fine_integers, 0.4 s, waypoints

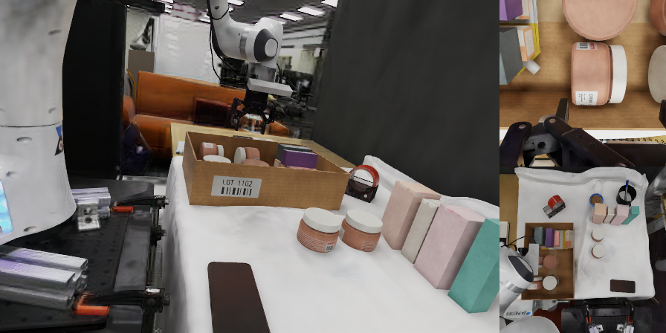R 476 467 155, -2 1 -100, -100 -1 2, 89. Camera 183 -450 347, 31 90 -31, 95 -27 19
47621,46687,15495,22238,-22117,-263,8860

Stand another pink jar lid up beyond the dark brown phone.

48578,47215,14872,22289,-22060,121,8855
